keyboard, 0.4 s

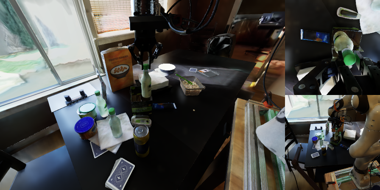R 7 181 447, 0 100 0, -98 0 -17, 25. Camera 467, -2 60 80, 100 4 0

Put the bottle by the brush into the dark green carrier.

> a2 f7 w2 x25
